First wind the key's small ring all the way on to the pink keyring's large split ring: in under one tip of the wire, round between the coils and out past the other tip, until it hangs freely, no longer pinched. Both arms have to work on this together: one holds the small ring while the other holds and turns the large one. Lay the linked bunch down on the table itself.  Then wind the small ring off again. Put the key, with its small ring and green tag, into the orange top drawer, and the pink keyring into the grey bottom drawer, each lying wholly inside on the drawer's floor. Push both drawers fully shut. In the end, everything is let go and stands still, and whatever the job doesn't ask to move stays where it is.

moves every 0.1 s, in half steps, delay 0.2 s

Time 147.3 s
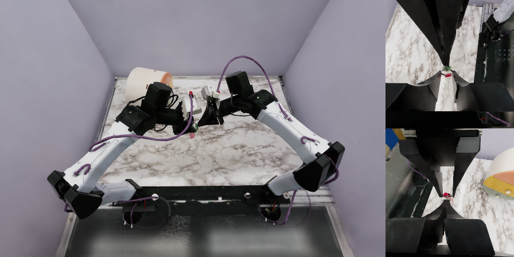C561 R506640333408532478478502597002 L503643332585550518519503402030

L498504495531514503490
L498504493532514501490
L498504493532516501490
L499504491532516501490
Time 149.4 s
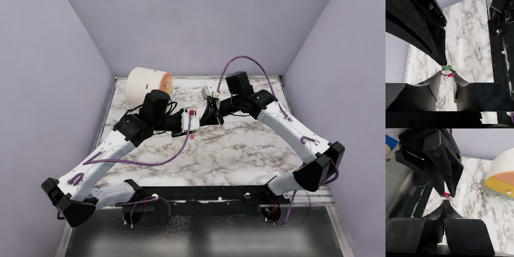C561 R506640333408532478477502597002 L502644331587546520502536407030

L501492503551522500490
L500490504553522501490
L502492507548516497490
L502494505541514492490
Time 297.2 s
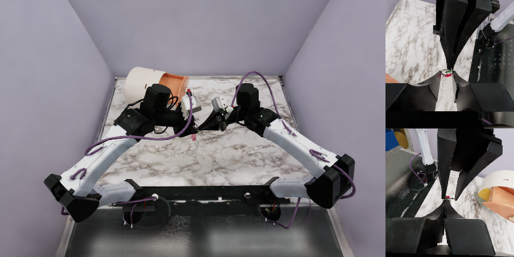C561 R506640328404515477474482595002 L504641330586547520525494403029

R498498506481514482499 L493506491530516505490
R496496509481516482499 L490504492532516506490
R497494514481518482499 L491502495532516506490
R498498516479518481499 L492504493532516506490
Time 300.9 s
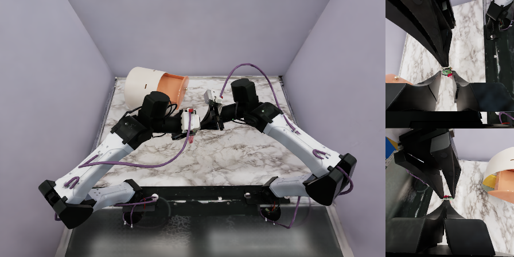C561 R505639329405528487487502599002 L503642328587546520507527404029

L500500496550524515490
R501506498 L500504500554526516490
R501506496 L500506506558526518490
R501506496 L498506506553522514490
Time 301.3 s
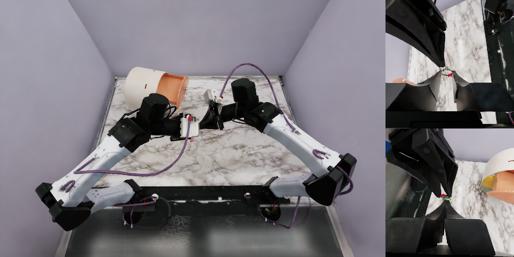C561 R505639330405527488487500599002 L502641325587546518498540408029

R501506496 L498504506547518511490
R503506499 L499504504540516509490
R502506501 L500502506537514510490
R504506501 L502502507528510506490
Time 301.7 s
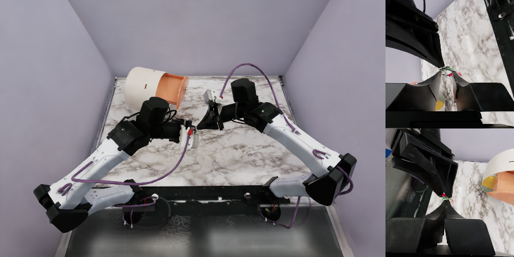C561 R505639329405527487486500599002 L502642325586547518486557419029

R504506501 L502502507521506506490
R504506501 L502502505516504504490
R504506501 L502502505512502502490
R502506501 L502500505510502502490
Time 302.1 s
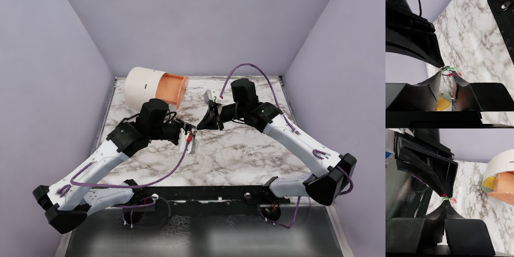C561 R505639329405527486486500599002 L501642325586548519481564425029

R502504501 L502500505510502502490
R502504501 L502500505508502501490
L502498505506500500490
L502496505
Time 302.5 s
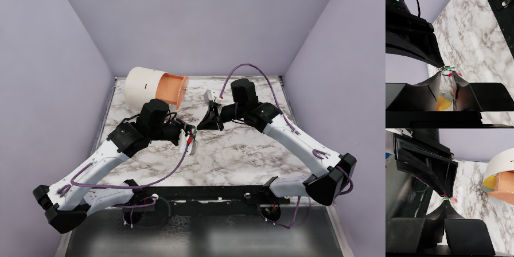C561 R505639329405527486486501599002 L501642325585548519479565427029

L502496505
L500496504
L500496504
L501496503
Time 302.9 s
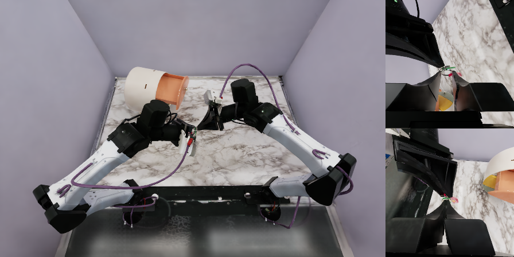C561 R505639329405528487486501599002 L502643326585549519478566428029

L501496503
L499494502505500498490
L498494499510502497490
L494492498513502499490
L495490496515502499490
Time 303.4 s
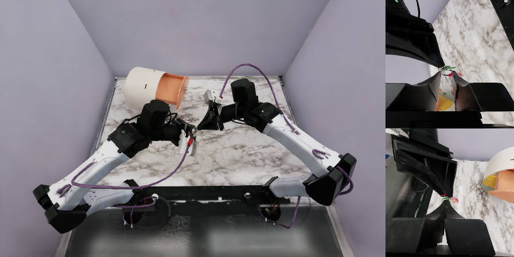C561 R505639329405528487487501599002 L502643326585548520479567429029

L496492494511502500490
L498494495506502500490
L498496495
L498496495
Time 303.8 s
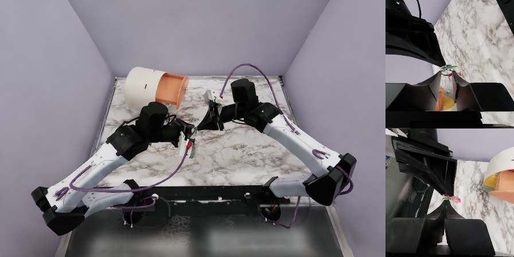C561 R505639329405527486486502599002 L501642326586547522479571433029

L498496495
L498496495
L500496496
L500496496
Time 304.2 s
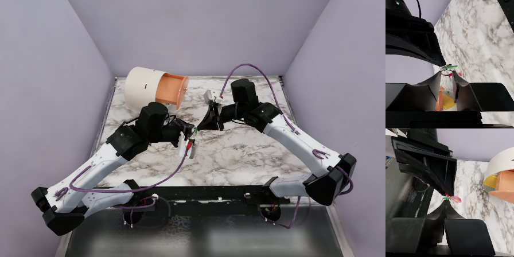C561 R505639329405527486486502599002 L501642326586546523479572434029

L500496496
L500496496
L500496496
L500496496
L501496496
L501496496
L501496496
L501496496
L501496496
L501496498
L501496498
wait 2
L502498494
L503496493
L502496488
L503496486
R500500504 L503496486
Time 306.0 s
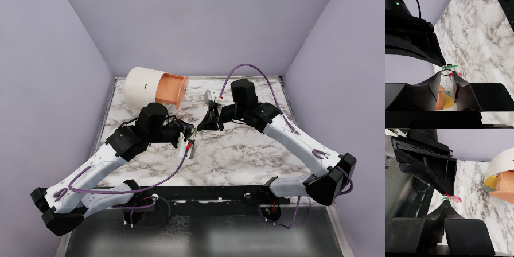C561 R505639328405527486486502599002 L501642326585547523478572434029

R502502505 L504498489
R502502507 L504498489
R502502507 L504498489
R502502507 L504498489
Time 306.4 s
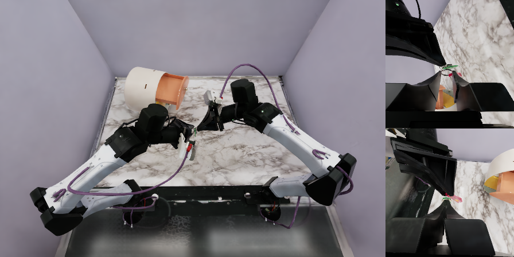C561 R505639328405527485485502599002 L501642325585547524478573435029

R502502507 L504498491
R502502507 L503498493
R501502509 L503498493
R501502509 L503498493
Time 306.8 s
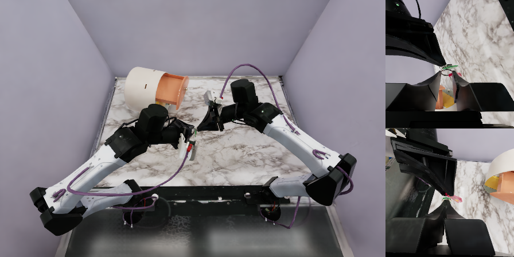C561 R505639328405527484484503599002 L501642325585547524478573435029

R501502509 L503498493
R501502509 L503498493
R501502509 L503498493
R501502509 L503498493
R501502509 L503498493
R501502509 L503498493
R501502509 L503498493
R501502509 L502498494491500495490
R501502509 L503498497483496494490
R501502509 L502498501478492491490
R501502509 L501496503473490492490
R501502509 L502498505471490491490
R503502510 L503498510469488492490
R503502510 L503498510467486492490
